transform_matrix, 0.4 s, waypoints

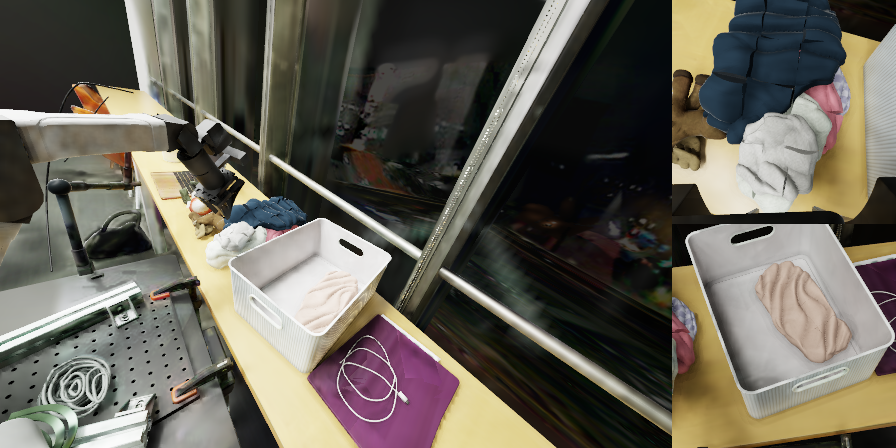R 434 236 194, 51 24 -82, 45 -89 2, 45. Camera 300 -398 566, 59 65 -49, 80 -56 21
matrix: 0.732 0.451 0.511 0.434 0.381 -0.892 0.243 0.236 0.566 0.017 -0.825 0.194; gripper: 0.045

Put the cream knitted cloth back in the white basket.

matrix: 0.823 0.350 0.447 0.459 0.359 -0.931 0.068 0.266 0.440 0.104 -0.892 0.103; gripper: 0.046
